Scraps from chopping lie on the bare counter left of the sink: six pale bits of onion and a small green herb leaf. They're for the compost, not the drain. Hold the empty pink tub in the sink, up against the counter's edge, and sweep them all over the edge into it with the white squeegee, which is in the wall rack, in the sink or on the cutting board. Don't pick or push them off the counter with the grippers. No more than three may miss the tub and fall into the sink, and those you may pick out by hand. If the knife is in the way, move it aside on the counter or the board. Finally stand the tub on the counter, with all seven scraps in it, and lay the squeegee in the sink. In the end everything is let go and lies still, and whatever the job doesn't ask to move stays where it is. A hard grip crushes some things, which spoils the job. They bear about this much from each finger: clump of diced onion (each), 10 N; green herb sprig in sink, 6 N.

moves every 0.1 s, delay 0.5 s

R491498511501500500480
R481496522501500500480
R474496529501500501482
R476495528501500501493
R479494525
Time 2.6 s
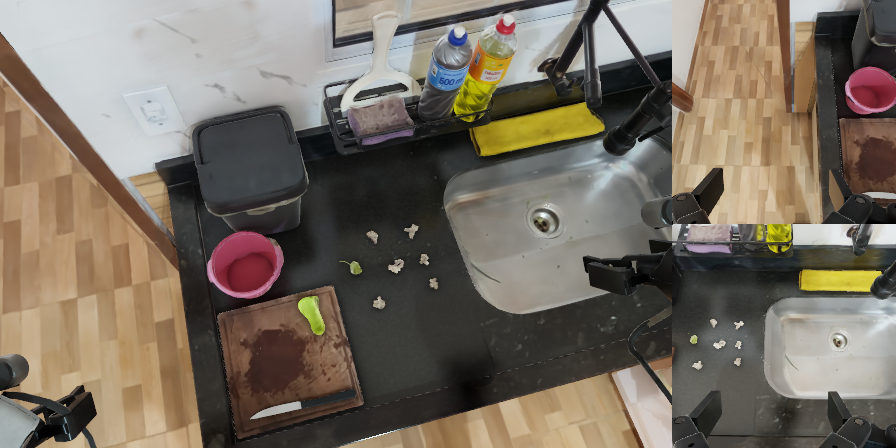C568 R589661305489587548597499524088e608616157 L411665260487588545597502525087e467617121

R477494525502500501500
R477495527
R478496527502500501500
R477495526
R476494526502501501500
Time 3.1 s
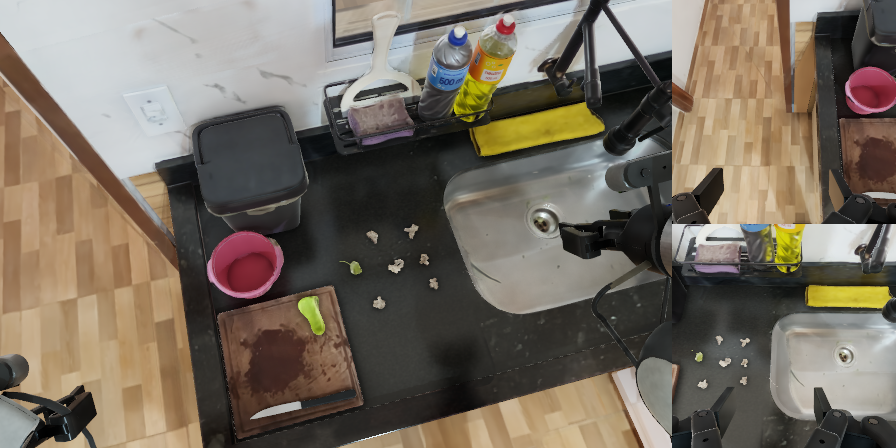C568 R577658319488585551597499525068e607606169 L411665260487588545597502525087e467617121

R477495526
R478495526501500501500
R478495527501500501500
R477494527
R476495526502500500500
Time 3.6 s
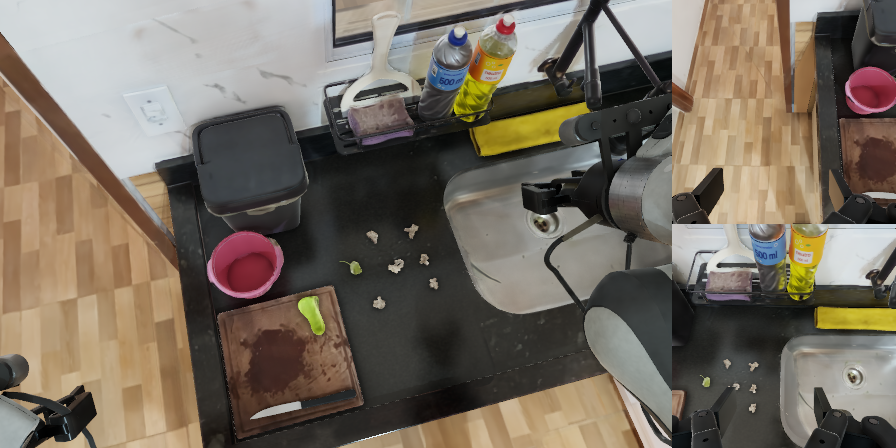C568 R567656332487584553597500524068e604598182 L411665260487588545597502525087e467617121

R477495527
R479496527502501500500
R479495527502501501500
R478494527
R478495526502500500500
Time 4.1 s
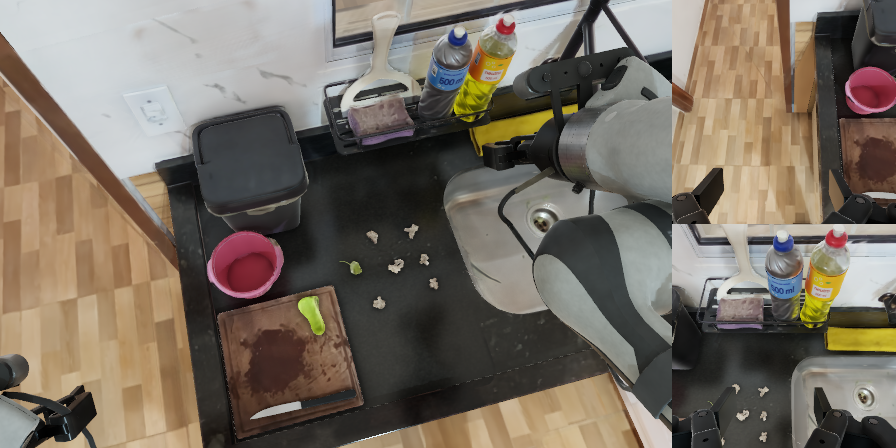C568 R554653347486582555597500525068e599592198 L411665260487588545597502525087e467617121

R479495528
R479496527502500500500
R479496528
R479498528502500501500
R481500529
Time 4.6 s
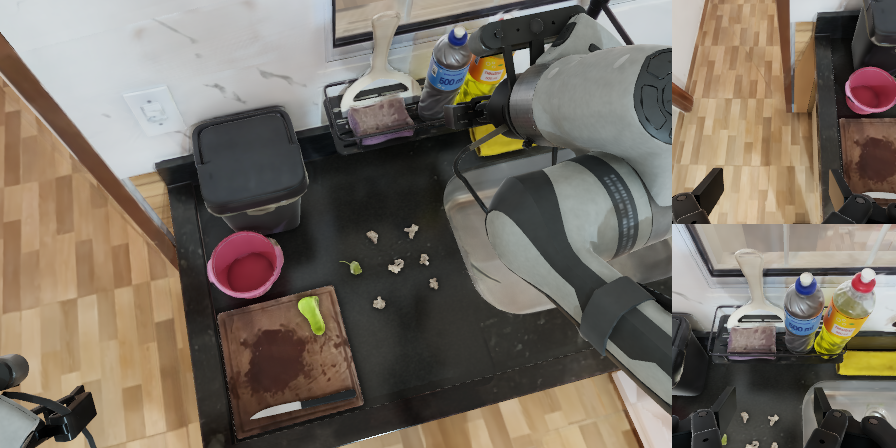C568 R544651359485580558597500525068e594590211 L411665260487588545597502525087e467617121

R482501530502501501500
R483501531
R483503532502500500500
R491502519
R492503516502500500500
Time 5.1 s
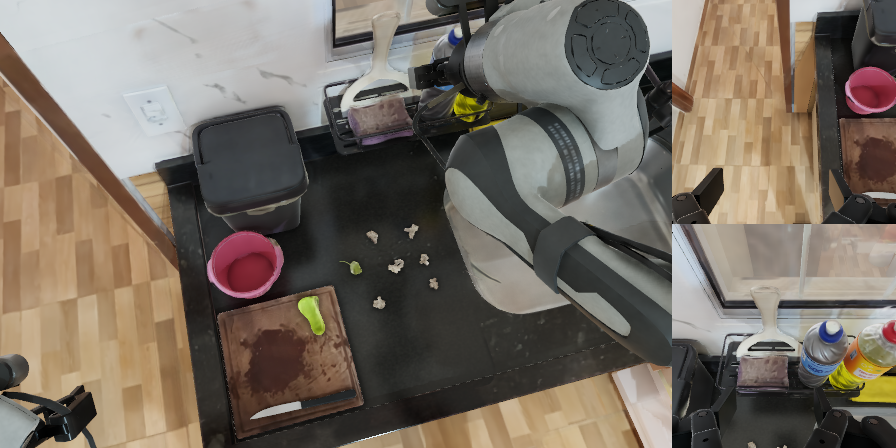C568 R533650373484578560597500525068e590591226 L411665260487588545597502525087e467617121

R492502515
R490505521502501501500
R495504514
R497501509
R497500507
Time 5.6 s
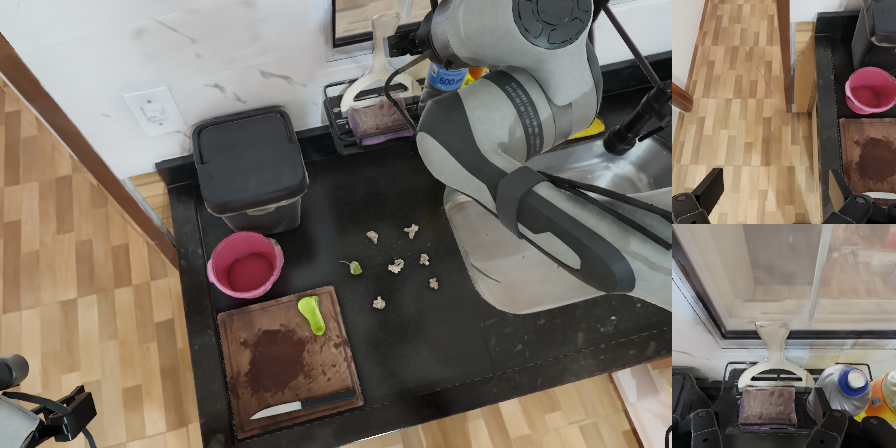C568 R527651385484576562597500525068e586594239 L411665260487588545597502525087e467617121

R496503510
R497504510
R497502508501500500500
R497501507
R497502507
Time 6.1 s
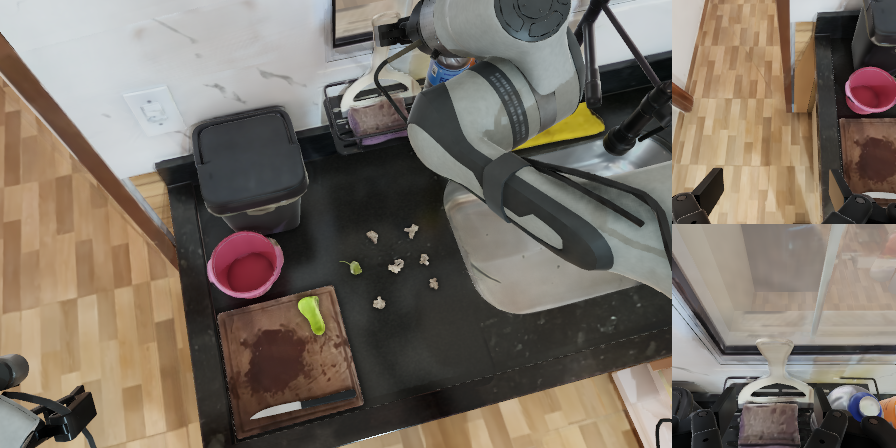C568 R524652392484575564597501524068e585596245 L411665260487588545597502525087e467617121

R498502508
R498501505
R499501502
hold
hold
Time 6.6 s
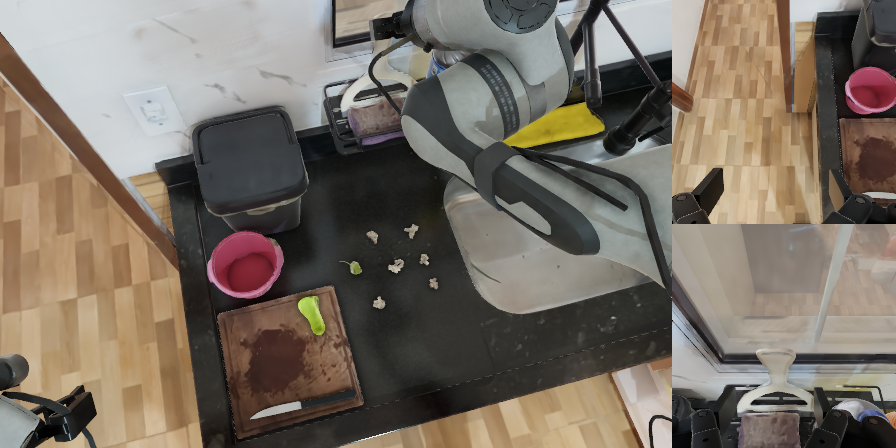C568 R522654396483575564597500524068e584597248 L411665260487588545597502525087e467617121

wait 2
R497509509504499501500
R494519517507499502500
R493526522507499502500
R494521519505499501500
R496508512504500501500
R497506509
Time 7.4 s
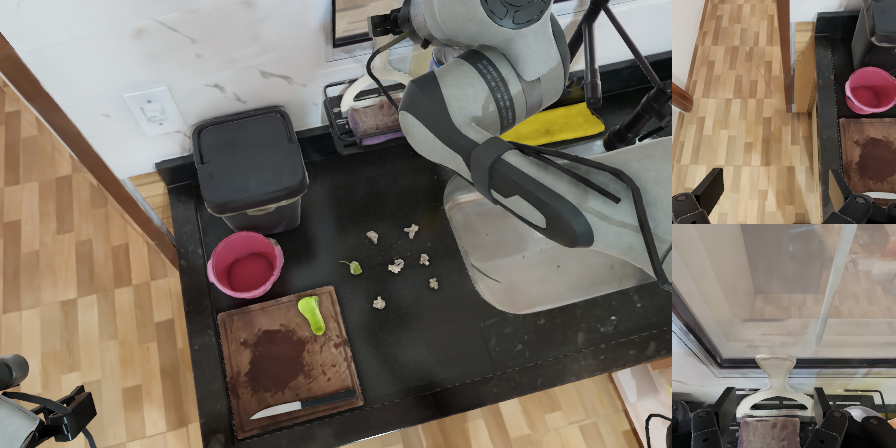C568 R522654398483574565597500525068e583599251 L411665260487588545597502525087e467617121

R497508509
R497508510
R498504506
R499503504
R499503505
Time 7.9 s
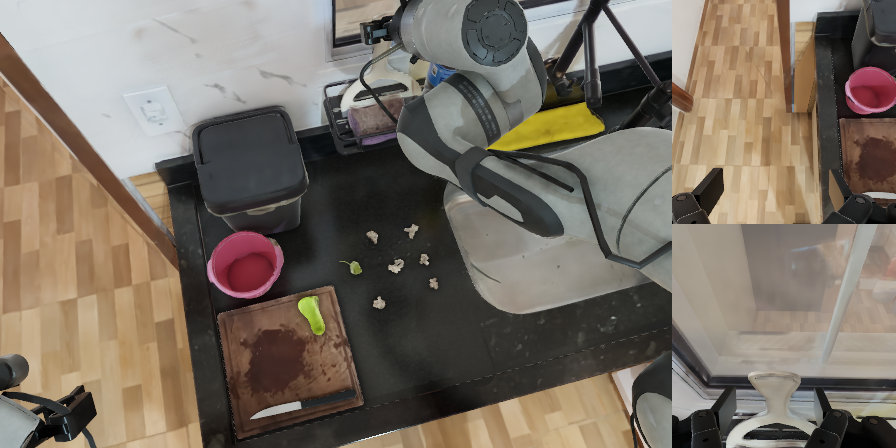C568 R519664406481567571597500526068e581603258 L411665260487588545597502525087e467617121

R498505506
R498505507
R498504506
R499503505
R499502502
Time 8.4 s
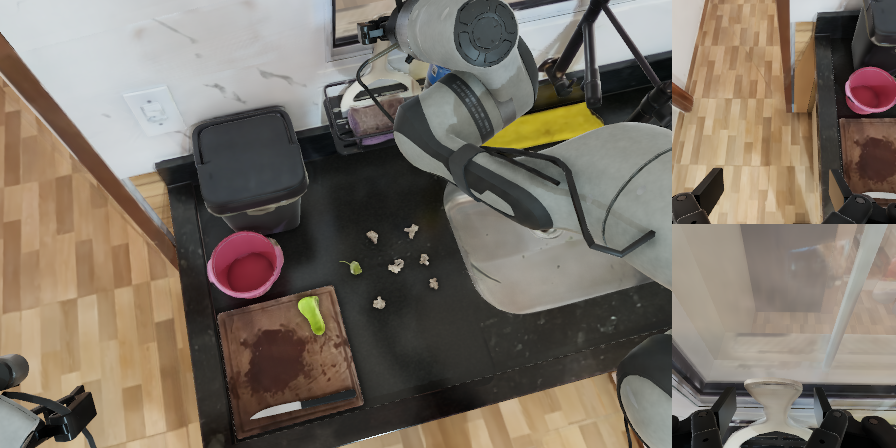C568 R519666409481567571597500526068e580605261 L411665260487588545597502525087e467617121

hold
hold
hold
R499497501500500500460 L510501510497497497478
R498495501500500500460 L521501520493494494478
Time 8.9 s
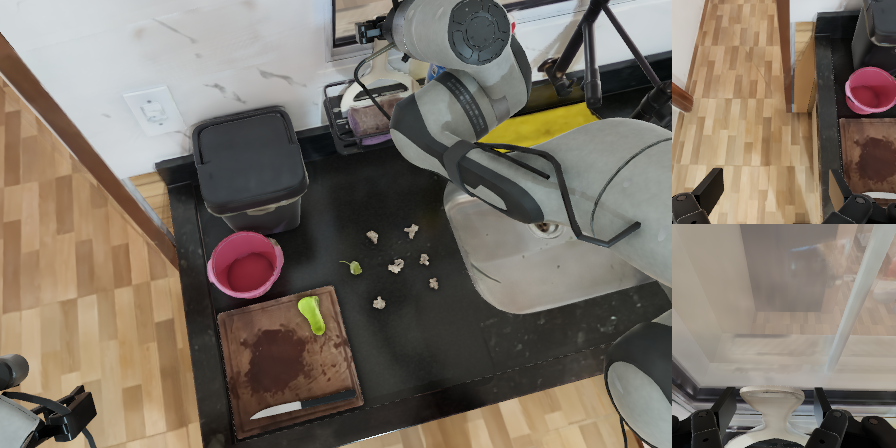C568 R518669412481567571597500526068e579607263 L411665260487588545597502525087e467616121

R498496501500500500460 L527500528490493492481
R499499500500500500460 L525498527491493492492
R501495496505499502460 L523499523492493492500
R501490492510499503460 L525500523492493493500
R500478490507500503460 L525500525492494493500
R497470491 L525500525492494492500
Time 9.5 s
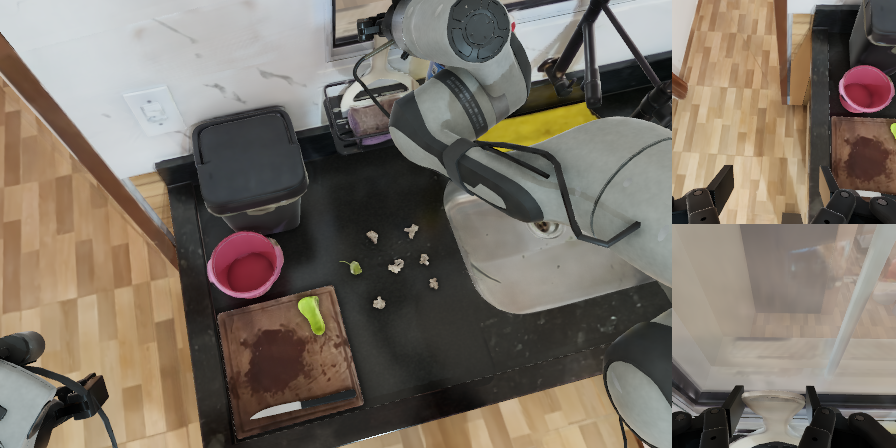C568 R517667412481567572597500526051e579606263 L418666267490593537595497532065e465610128

R497475496 L515499514495496495500
R495480494500499499490 L513499513495496496500
R493479493500498500490 L517499515495494495500
R493475493 L517500517495496495500
R492483483499495500490 L517501520494496495500
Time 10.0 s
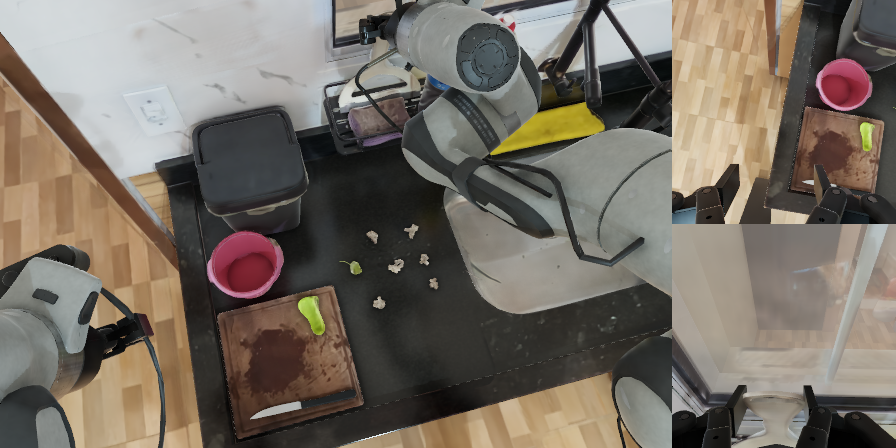C568 R517659409479560577597501526051e579604259 L431666279500598522589490544065e460597147

R489495476500492500490 L521500519493494493500
R487496469500490501490 L526499525491493492500
R489492468499490500490 L526500527491493492500
R490495468499489500490 L524500525492493493500
R492500468499489500490 L525499524492493493500
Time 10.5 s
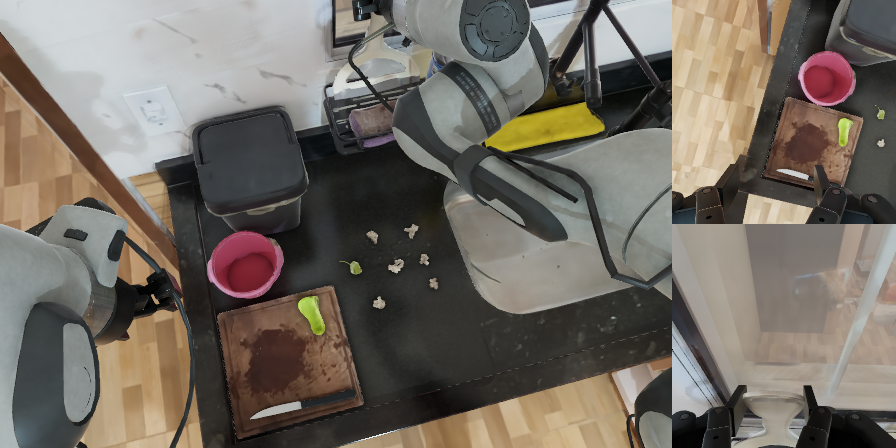C568 R512647403475560576595500531051e581600252 L440666287508599512583486553065e456592163

R495504467500488501490 L526499524492494492500
R497505466500487501490 L525499526491494492500
R499507467500486501490 L524500526492493492500
R498508467500486500490 L526499525492493493500
R498508467500486500490 L525499524492493493500
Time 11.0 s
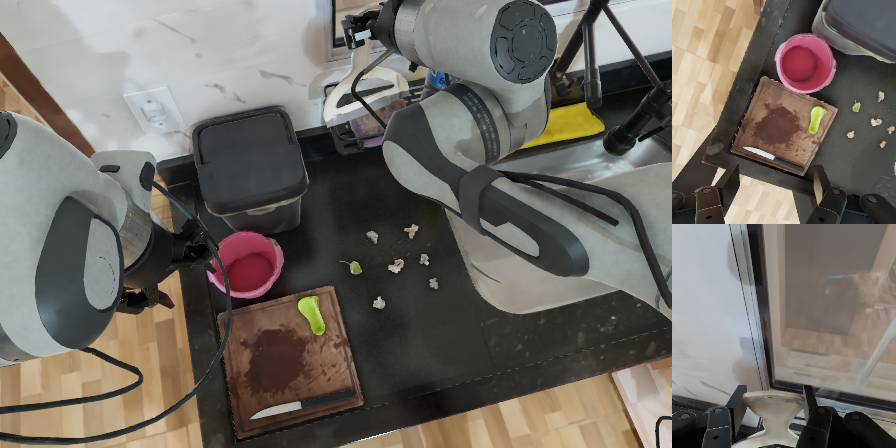C568 R507646387461561569587500549051e584595242 L454667299521598499574485566065e451590182

R499509467500486500490 L525499524491493492500
R499510467500487501490 L525499525492493492500
R500512469500487501490 L524500525492494492500
R500514469500488500490 L525498525492494493500
R500514470500488500490 L525499525491493493500
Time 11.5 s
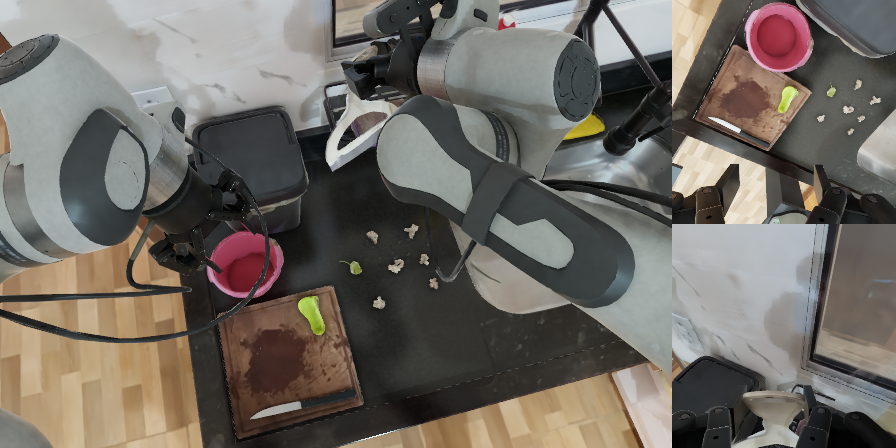C568 R505649372447561559574500567051e585592231 L466667311534594489563486576065e447593200

R499515471501489500490 L525499526492493492500
R499517472500490501490 L525499525492494492500
R500517475500491500490 L522499523493494493500
R500514479500492500490 L519499519494495494500
R499510483501494501490 L515499515495496495500
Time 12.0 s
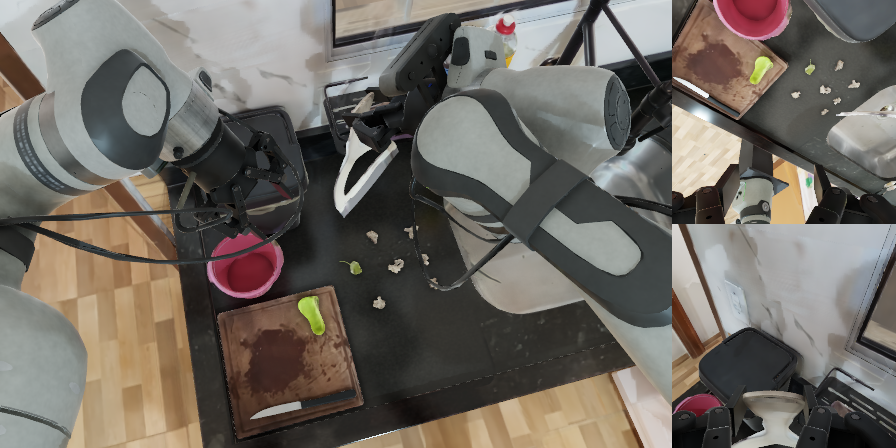C568 R505657354434561544555500583051e587590221 L481668325550584480550491586065e443602220

R499505490501496501490 L508498508497498498500
R500504492500497500490 L507499507497498498500
R499504492500497500490 L508499507497498498500
R500506491500497500490 L508500508497498497500
R500505492500497500490 L507501508498498498500
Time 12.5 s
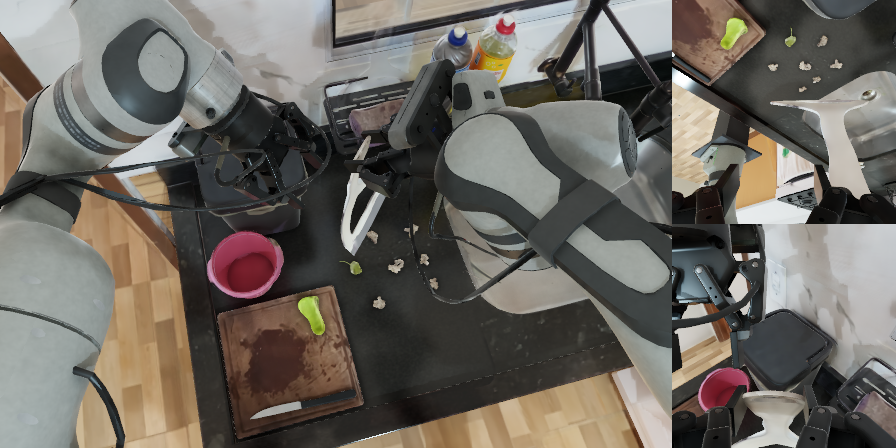C568 R504664343429561535544500590051e588590216 L491668334560576476541496591065e441610232

R500502493 L505499505498499498500
R500503494501498500490 L506498505498499499500
R499504493501497500490 L506500506498499498500
R499504494 L506500506499498498500
R500501497 L503500503
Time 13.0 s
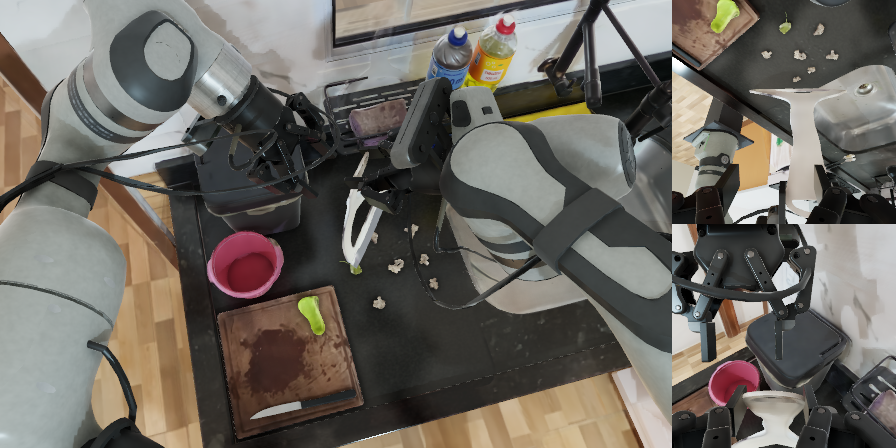C568 R504667339428562531539500592051e588590215 L494668337564573475538498593065e441615237

hold
R499499499
hold
hold
hold
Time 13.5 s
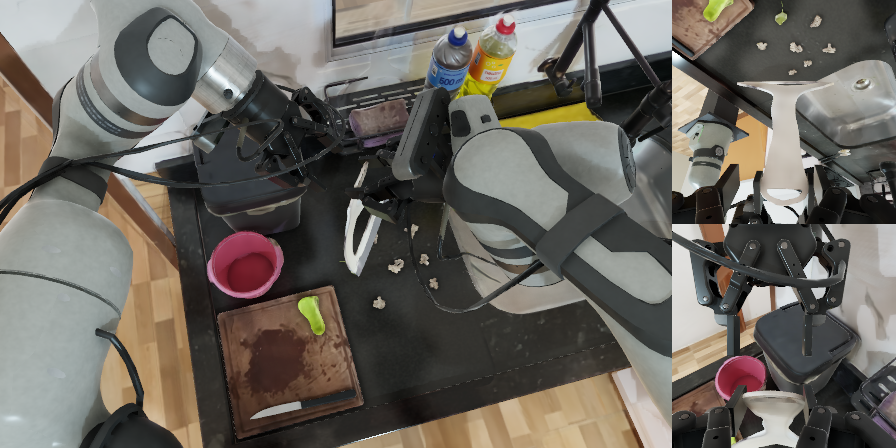C568 R504669337427562529536499593051e589590214 L497668340566571475536500593065e441617239

hold
L509508498500501500494
L516514496500501499494
L514513497500500500494
L509509498
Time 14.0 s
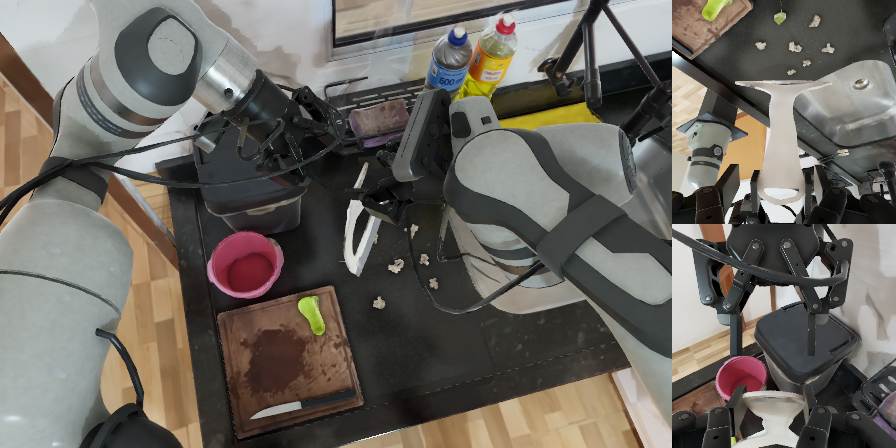C568 R504669337427562529536499593051e589590214 L497668340566571475536500593065e442617239

L506507497
L509510496
L506507498
L503504498
L502503498
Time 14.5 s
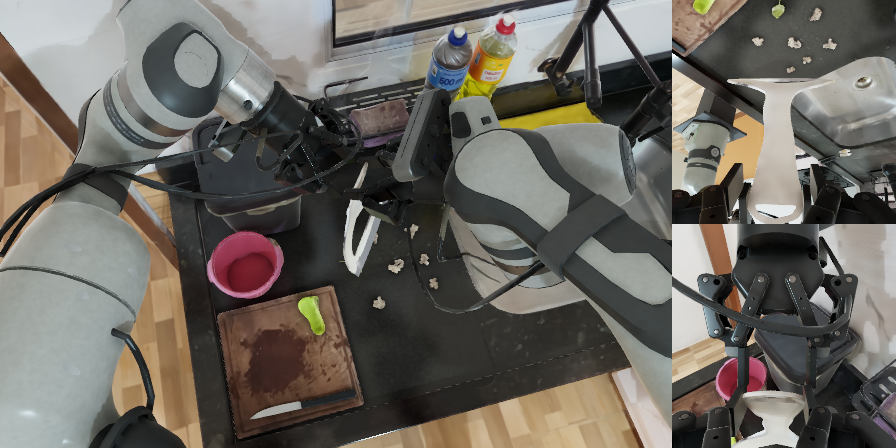C568 R504668337427561529536499593051e589590214 L502673338566571475536500593059e443616239

L505506498
L505505499
L505505498
L504504498
L502503499
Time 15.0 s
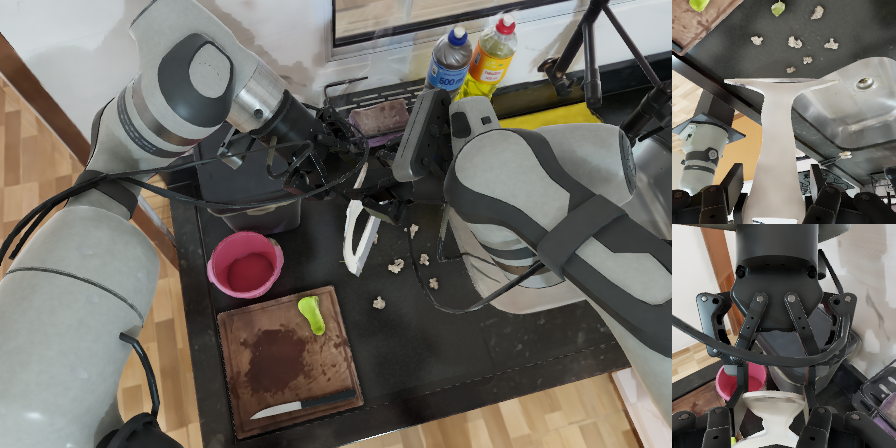C568 R504668337427561529536499593051e589590214 L505676337566571475536500593059e444615238

hold
hold
hold
hold
hold
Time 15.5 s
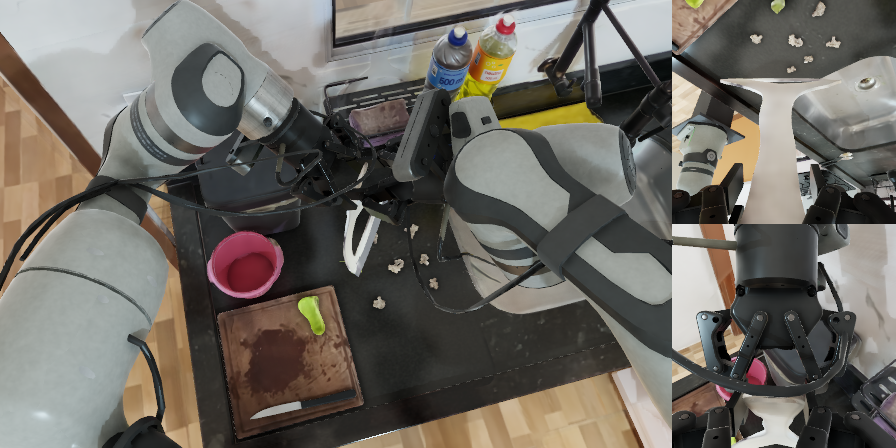C568 R504668337427561529536499593051e589590214 L507678336566571475536500593059e445615237

L500499500500501499460
L500499500500501499460
L500500500500500500460
L500500500500500500460
L500500500500500500460
L500500500500500500460
R500499500500500500514 L500500500500500500460
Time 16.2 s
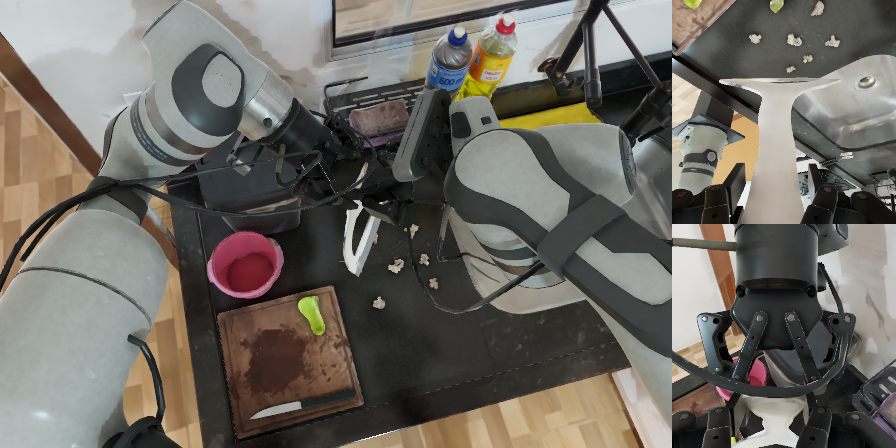C568 R504668337427561529536499593051e589590214 L507678336566570474536500593044e445615237

R500499500500500500511
R506497497500500500511
R513496494500500500506
R513502491498505499500 L487498501
R508508491496511497500 L473497502
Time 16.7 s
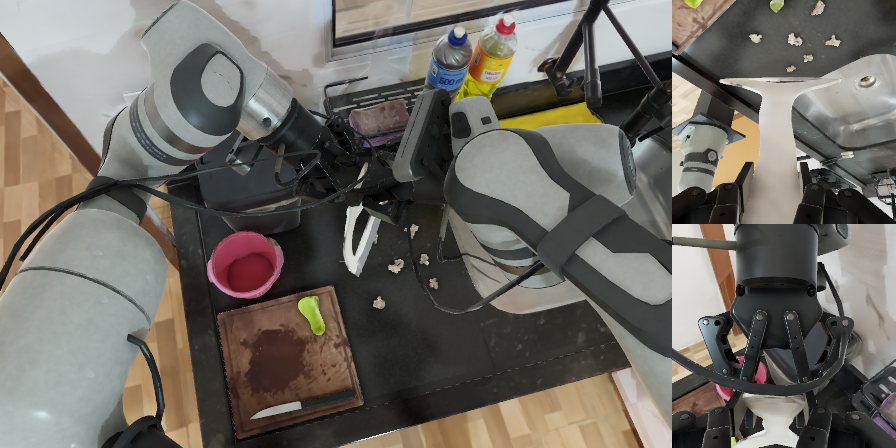C568 R504668337427561529536499593053e589590213 L507678336566570474536500593042e444615237

R499513492496514496500 L464498495501505501490
R497513494497514496500 L466500489503510503490
R498514496496515496500 L472501486504512504490
R498514496496515496500 L472501484504513504490
R496513495496514496500 L468502481504514504490
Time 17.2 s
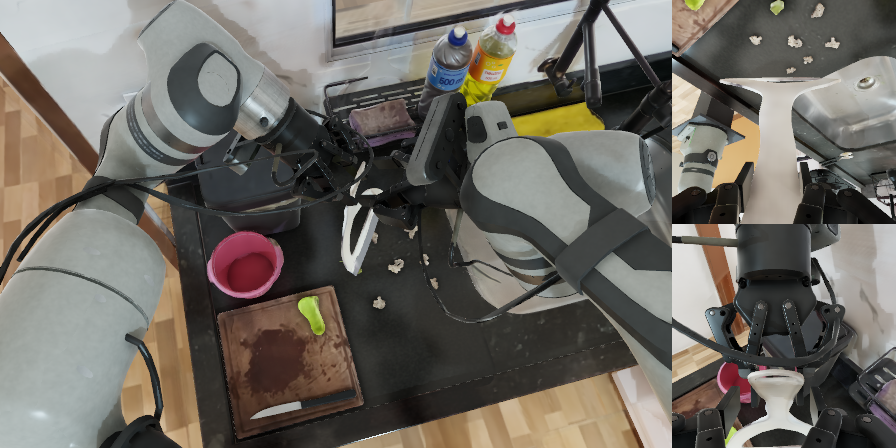C568 R508669334430563533543502590062e589590209 L502677337566570475536500593042e443615237

R497513496496514496500 L469502482504514504490
R498514497496515495500 L471502483504513504490
R497514496497515495500 L470502482504513504490
R497514496497515496500 L469502482504513504490
R498513496496515497500 L469502481504514504490
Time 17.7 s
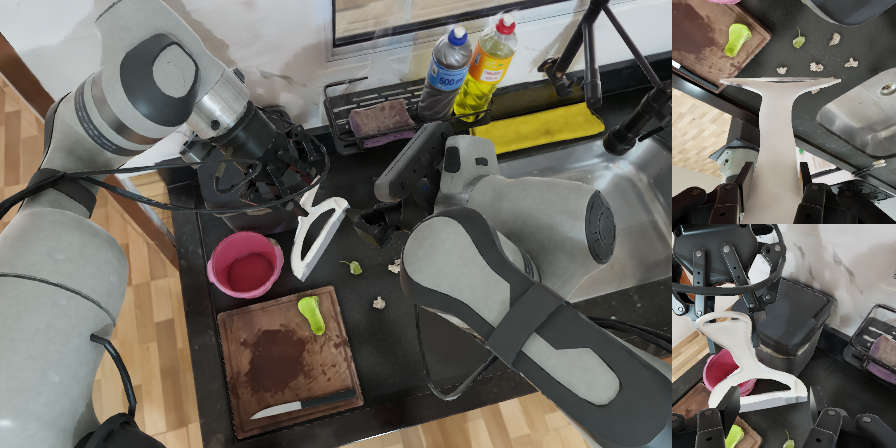C568 R506675331444569545566504575062e586591205 L485678330555576467555496583042e440614236

R496513496496514497500 L470502482504514504490
R495513496496514496500 L470503482504513504490
R493513496496515497500 L470502482504513504490
R493513496496515497500 L469502481504513504490
R491514496496514498500 L470503482505513504490
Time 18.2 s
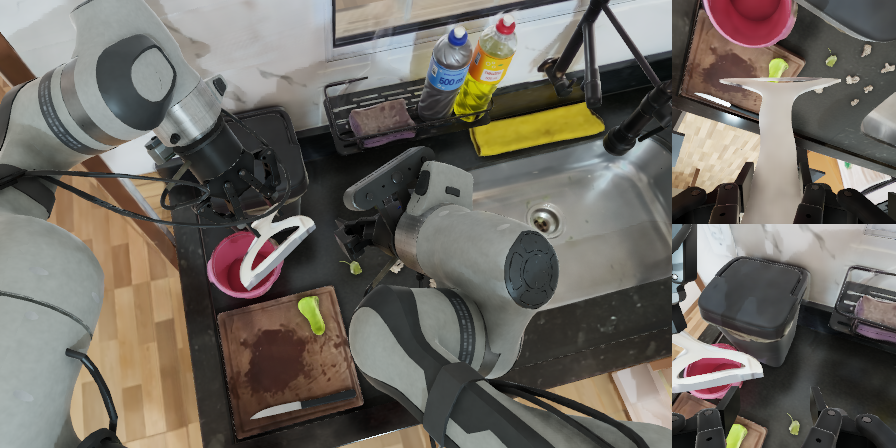C568 R505682329462576553584505554062e578593201 L469679322541583461575495566042e439610232

R490515497495515498500 L470504482505514504490
R487515497495515499500 L470505482505514503490
R486515497496514499500 L471505482506515503490
R483517497496514501500 L471506482507516502490
R481519498495515502500 L473507481508516502490
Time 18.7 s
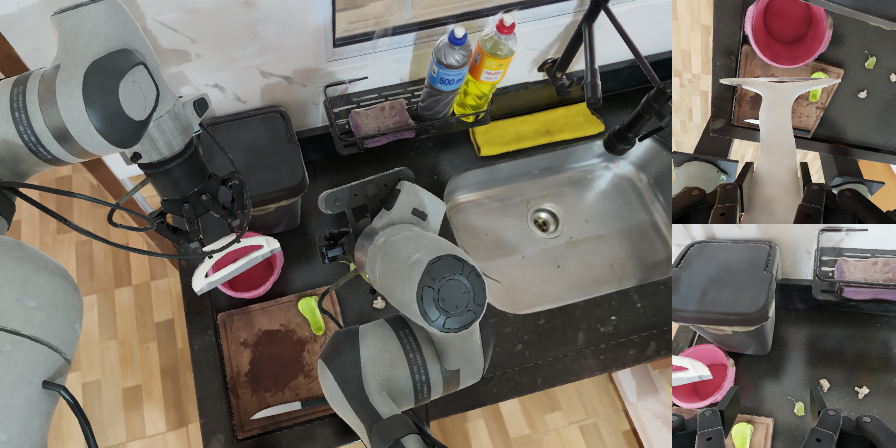C568 R501691325481582554596504527062e563600194 L451681312523589460590496543042e440604223

R479519499495514503500 L475509482509516501490
R478518499496514503500 L476511483509517500490
R477519497496514503500 L479511483509517499490
R477519497495514503500 L481510485509516499490
R476518498495514503500 L482511485510516499490
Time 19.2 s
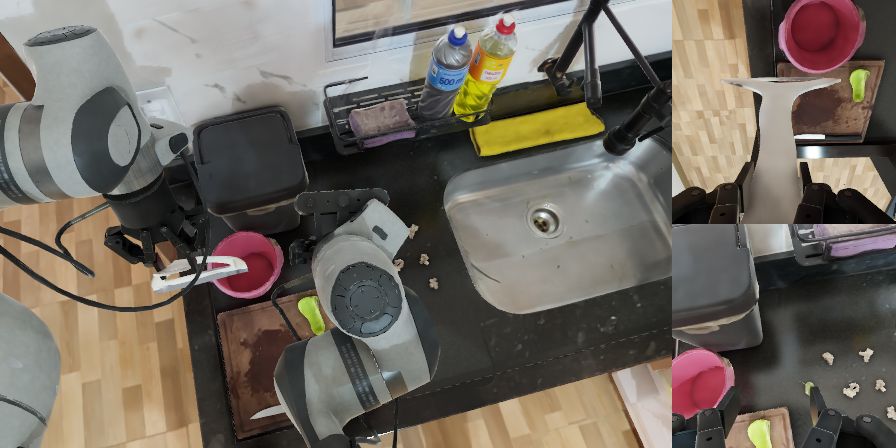C568 R493701323494587549600507499062e549609192 L436683304509594467599496515042e442597211

R477518499495514503500 L483511485510516498490
R477519498496514503500 L484512485510516497490
R477519497496513504500 L484511486510516497490
R477518497495513504500 L484511486510515498490
R477517498495513503500 L486510486509515498490
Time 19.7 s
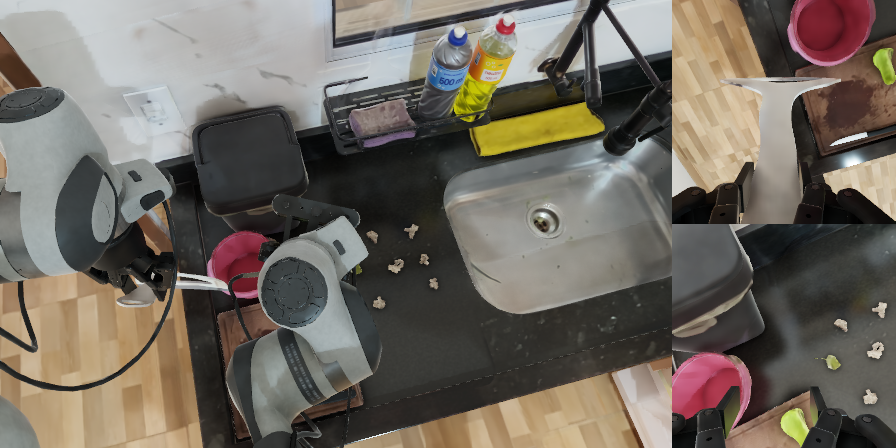C568 R482711322501591542595512472062e537618195 L426689296503598482598494483042e445592195

R485509501497508501500 L492507492505509498490
R487508500498507501500 L493505494505507498490
R488508497498508503500 L493505495505510499490
R486509498498507502500 L491506491506509499490
R489507500499505501500 L495505493504506499490
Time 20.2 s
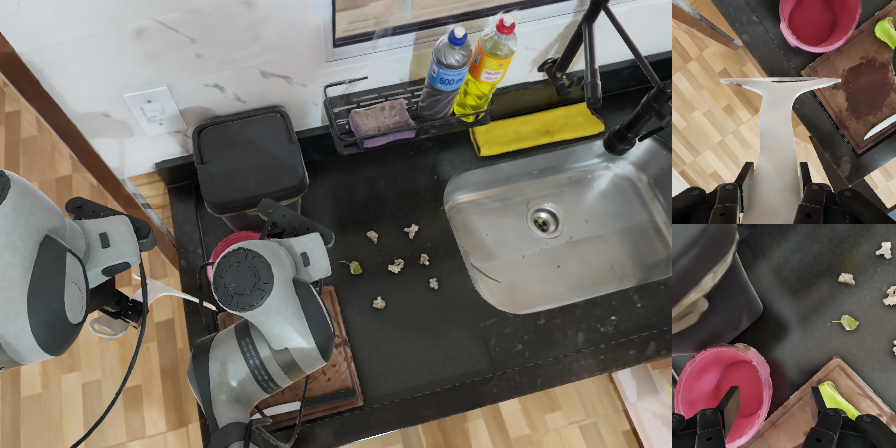C568 R473721320505594534586514450062e530626199 L418694290504600497590495457042e448590184

R494501500 L496503496504506499490
R497498500 L496504496503506499490
R499498500 L495503495504505499490
R499498500 L496503496503505499490
R499498500 L497503496503505499490
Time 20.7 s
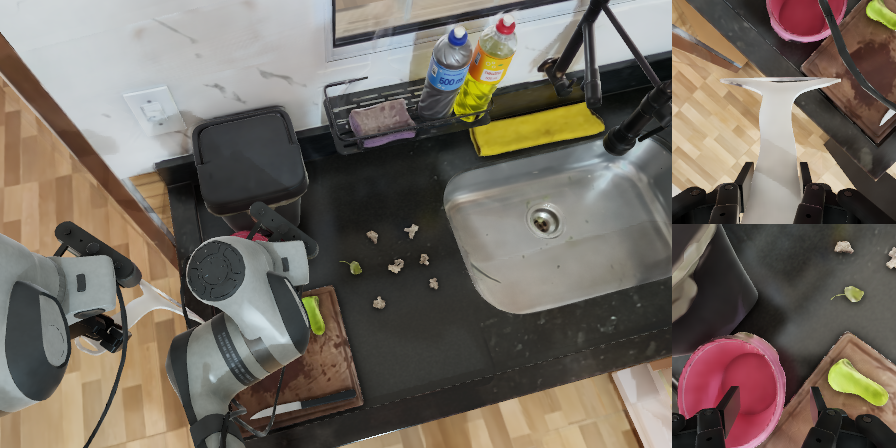C568 R467727320507595530579514440062e526631202 L414696287506600505583497444042e449590177

R499498500 L496503496503505499490
R499498500 L498501497503503499490
R499498500
hold
hold
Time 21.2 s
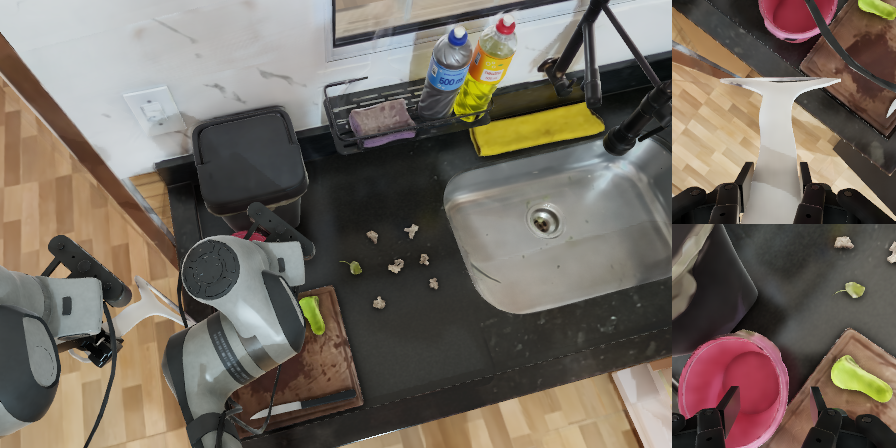C568 R467727320507595530578514439062e525632202 L411698285508599509577500436042e450590175

hold
hold
R496509494500505500480
R493518488500509500480
R490525487500509500482
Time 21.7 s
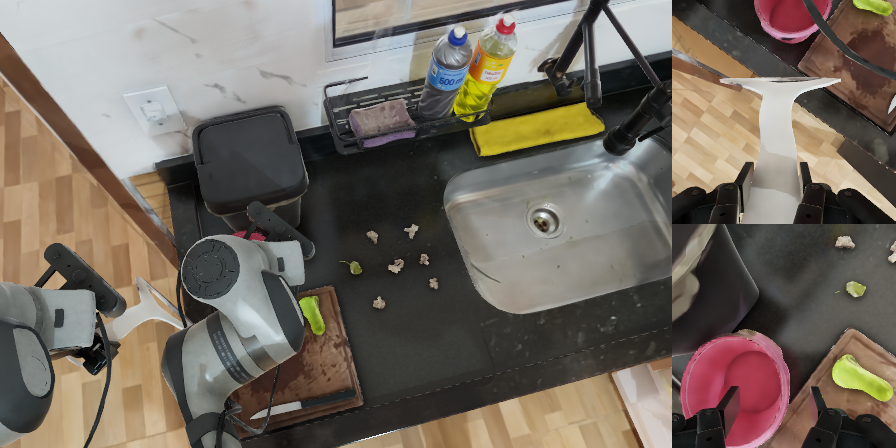C568 R467726320506595530578514439062e525633202 L410698284509599511576500435042e449590174

R492525491500508500493
R496513497500504500500
R498511503
R500513505
R501516506
R499510504
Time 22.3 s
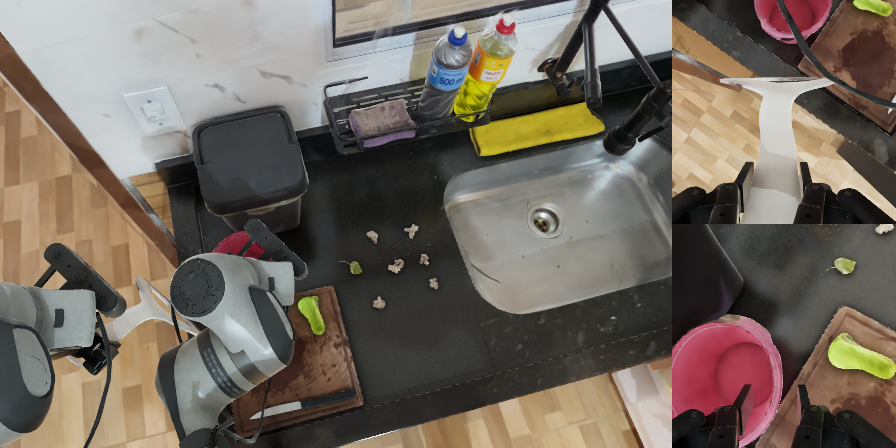C568 R464735315511595529570514430041e522638201 L411698284509599511576500435042e449590174

R498506502
R499506502
R501509503
R500509504
R499508503
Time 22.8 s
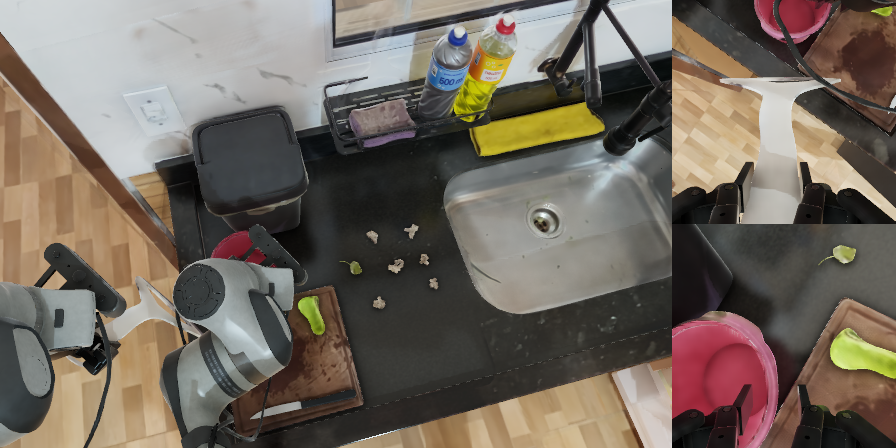C568 R464740316511595529569514429041e521641202 L411698284509599511576500435042e449590174

R499508503
R499506503
R499504502
R498501501
hold
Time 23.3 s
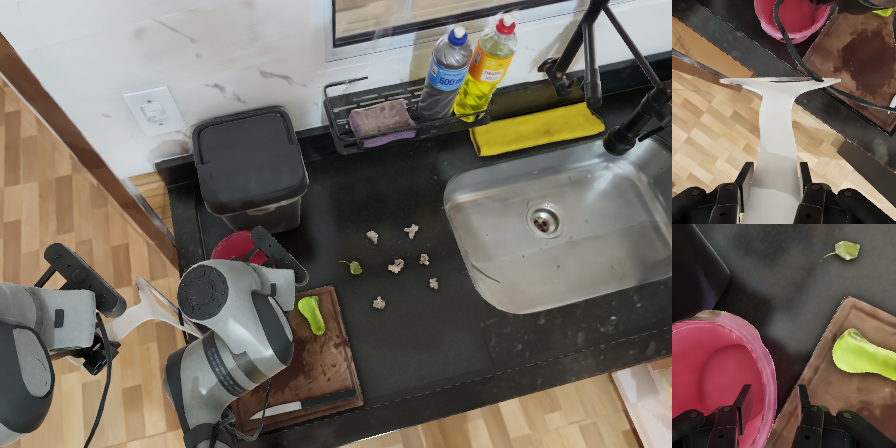C568 R465743317511595529569514429041e520642203 L411698284509599511576500435042e449590174

hold
hold
hold
hold
hold
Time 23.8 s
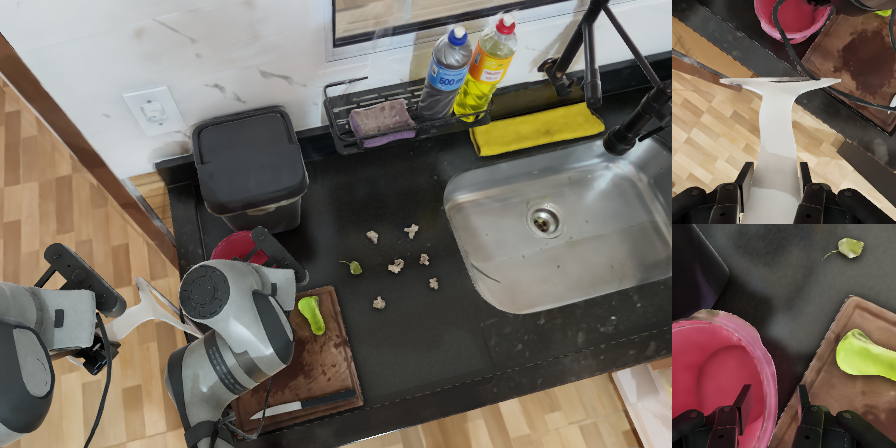C568 R464745317511595529569514429042e520643203 L411698284509599511576500435042e449590174

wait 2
R501500500500501500460
R500500500500501500460
R500500500500500500461
R500499500500500500471
R504485497500500500481
R507471494500500500487
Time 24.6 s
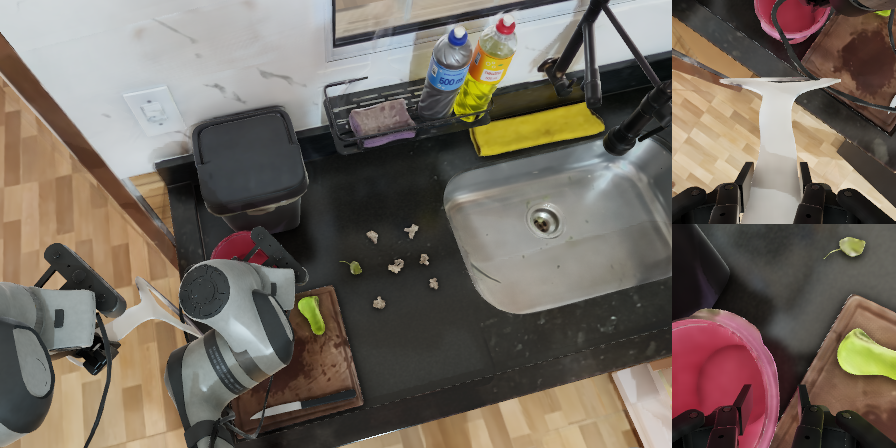C568 R464745317511595529569514429039e520643203 L411698284509599511576500435042e449590174

R508460491499499500487
R506475493499499500487
R518489496500496500490
R531496496501492499490
R535491492501491500490
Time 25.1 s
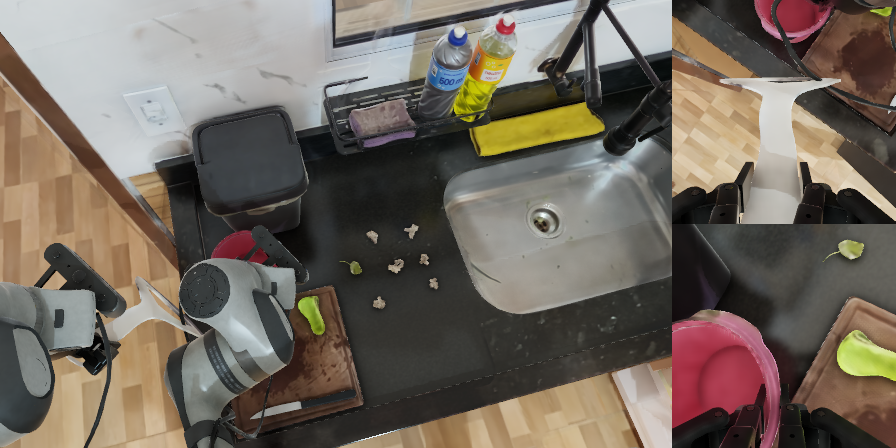C568 R465740317510595530569515429013e521642202 L411698284509599511576500435042e449590174

R532489491500491501490 L510502501500503500490
R532493495500490501490 L520503501500506499490
R534497497500491501490 L525503502500506499490
R534497496500491501490 L522503502500506499490
R534497497500490500490 L522503502500506499490
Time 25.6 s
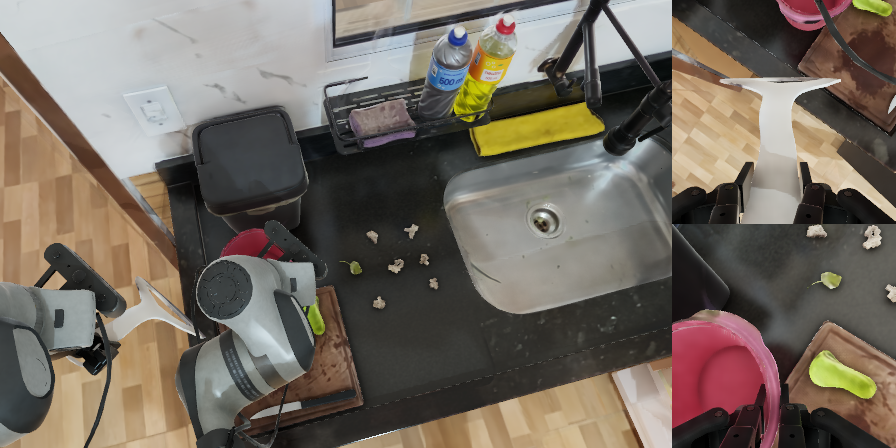C568 R476732313508595530576513436013e527632196 L411698284509599511576500435042e450590173

R534498498500491500490 L523503501500505499490
R533498499500492501490 L523502501501505500490
R533498499500491501490 L523503501501506500490
R533499499500491501490 L523504502500506499490
R534499499500491501490 L522504502500506499490
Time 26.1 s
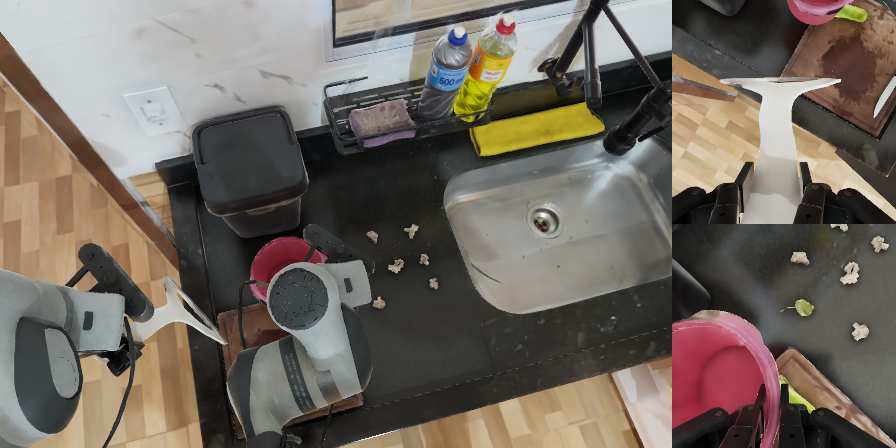C568 R493730312503595530586513451013e536621193 L422700285512599510568499426042e450590172

R533499499500491501490 L522503503500506499490
R533499499500491501490 L522503502500506499490
R532500501500491501490 L523503502500506499490
R533500502500492501490 L523504502500506499490
R533501503500492500490 L523504503500505499490
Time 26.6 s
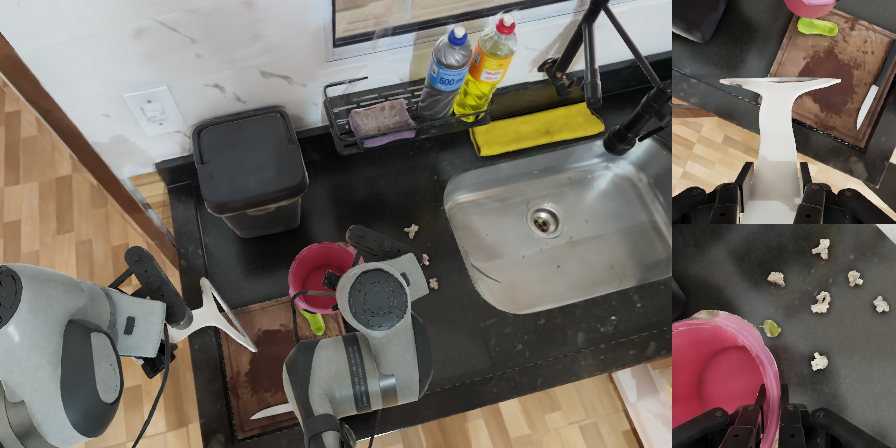C568 R510729312497595530593514465013e545610196 L434701285515599509559499419042e451590171

R532501504500492500490 L522504503500505499490
R531501506500493501490 L522504503500506499490
R532502507500493501490 L523504503500506499490
R531502509500493501490 L523505503500506499490
R530503510500493500490 L523505503500505499490
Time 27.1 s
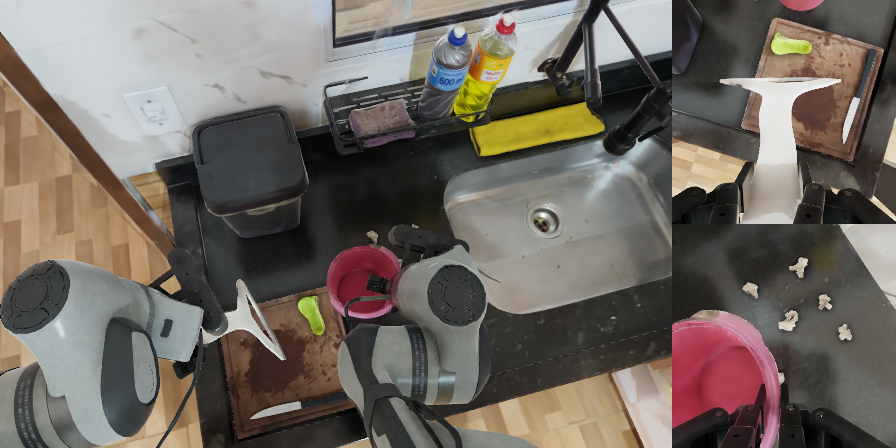C568 R530730313492595529597514481013e558600205 L448703286518598507549498413042e451590171

R529503511500494500490 L522505504500505499490
R530504511500494500490 L522507504500504500490
R532503512500494500490 L522508504500503500490
R531504511500494500490 L521509504500503500490
R530504512500494500490 L521510505
